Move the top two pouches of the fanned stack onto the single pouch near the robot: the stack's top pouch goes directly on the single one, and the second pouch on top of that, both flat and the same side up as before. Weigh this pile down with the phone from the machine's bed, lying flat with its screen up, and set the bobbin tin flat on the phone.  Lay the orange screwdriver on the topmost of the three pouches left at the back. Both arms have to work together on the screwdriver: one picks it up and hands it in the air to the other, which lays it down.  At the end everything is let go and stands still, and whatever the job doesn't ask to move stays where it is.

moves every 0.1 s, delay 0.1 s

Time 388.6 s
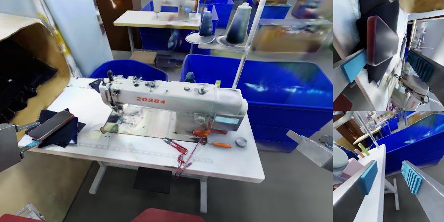C546 R614612335498540592591539485044e616618212 L367625350522549584512413548073e395621258 E509546

L496467486500500500471
L496457488500500500471e478491516
L498474494500500501489e487494514
L499495500
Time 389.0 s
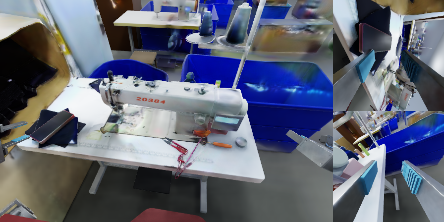C546 R614612335498540592591539485044e616618212 L365611345522549584512413548048e389619260 E509546

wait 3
R501500500e500500499
R503498503502500499500e504498498
R506496506504500497500e510494495
R509494508505500496500e516491494
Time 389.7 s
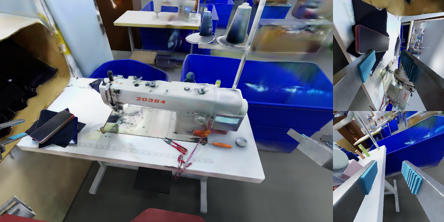C546 R615611336498538593591538486044e617617211 L365609345521548585512413547046e388619261 E509546

R508493509506499495500e520488493
R506493509507497494500e523485492
R504494508507495493500e525482491
R501496505506493492500e526479491
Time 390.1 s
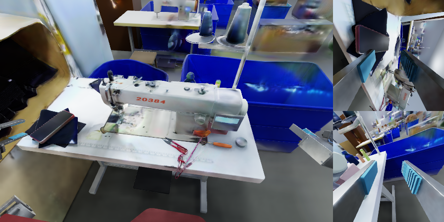C546 R618608340498529596594532492044e626611208 L365609345521548585512413547046e388619261 E509546

R498499502506492493500e526477490
R494503499505490493500e526475490
R491509494503487493500e525473491
R489513490501486494500e523472491
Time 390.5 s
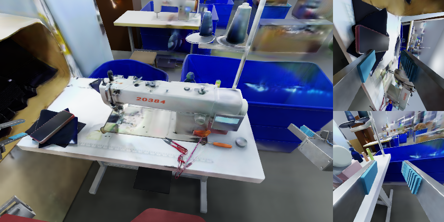C546 R616608341487521597597522508044e637601204 L365610345521548585512413547046e388619261 E509546

R488516485499486495500e521472493
R489519481497487495500e518473493
R491520479496487496500e515476494
R493519479496488497500e512479495
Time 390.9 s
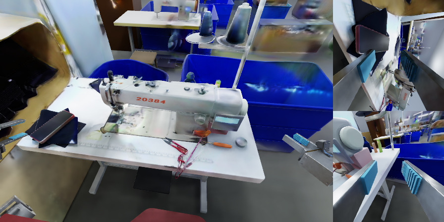C546 R610616334469524592595516528044e645590200 L365610345521548585512413547046e388619261 E509546

R495516481496491498500e509482496
R497512485497494499500e506487497
R499507491498496499500e504492499
R500503497e501497500
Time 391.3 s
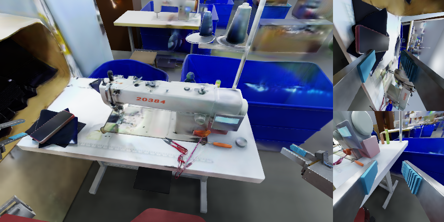C546 R608622327459530586591516538044e649583199 L365610345521548585512413547046e388619261 E509546

hold
hold
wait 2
R497499502501499500500e499502502
R489497508503495501500e498509509
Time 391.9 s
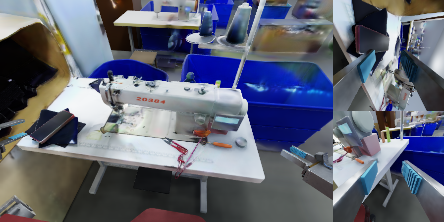C546 R608623326458531585591515539044e649583200 L365610345521548585512413547046e388619261 E509546

R478496514506490501500e496516519
R466495518508485499500e494520530
R455496519507481498500e492521540
R450500518506478497500e491519548
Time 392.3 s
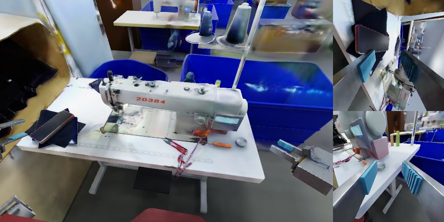C546 R596622332443524579582511556044e647589210 L365610345521548585512413547046e388619261 E509546

R448504515504475494500e490513556
R452508510501474491500e489506559
R461510506499475489500e488498557
R471511505497478487500e488492554
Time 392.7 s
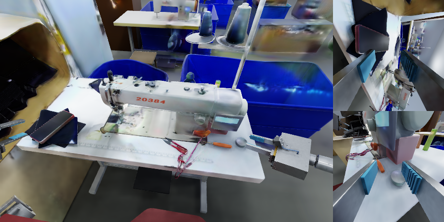C546 R575625338421529553556502583044e643593232 L365610345521548585512413547046e388619261 E509546

R482510504496483487500e490488545
R491508502497487489500e492488534
R497504501498493494500e495492519
R499501501499498498500e498497507
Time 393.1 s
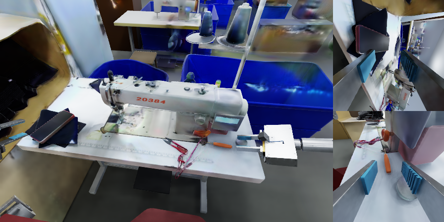C546 R568629339417545533536499593044e639590249 L365610345521548585512413547046e388619261 E509546

hold
hold
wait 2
R491508503e495504503
R476524506e485512508
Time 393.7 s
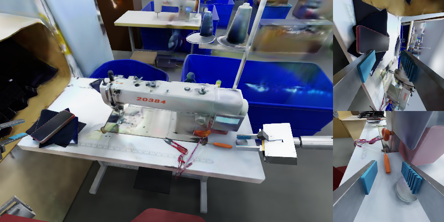C546 R568630339417546532535499594044e638590251 L365610345521548585512413547046e388619261 E509546

R472526505e483514507
R485513501e491508503
R496503500
hold
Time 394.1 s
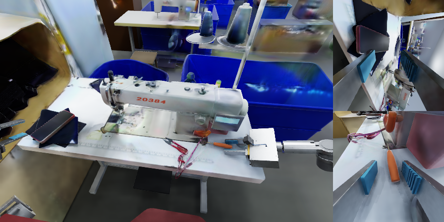C546 R559638340417546530534501594044e633593254 L365610345521548585512413547046e388619261 E509546

hold
hold
hold
R500500500500500499460
R500500500500500499460
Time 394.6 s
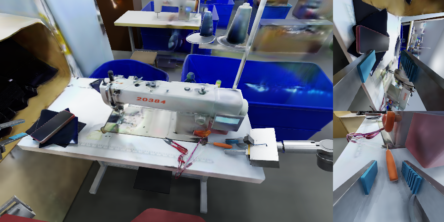C546 R559638340417546531535500594032e633593254 L365610345521548585512413547046e388619261 E509546

R500500500500500500480
R500500500500500500487
R500500500500500500487
R500500500500500500487
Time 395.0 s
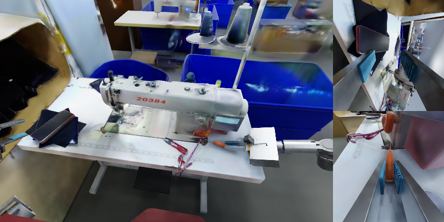C546 R559638340417546531535500594014e635593253 L365610345521548585512413547046e388619261 E509546

R497481483
R495464467
R497460463
R497460463
R498477479
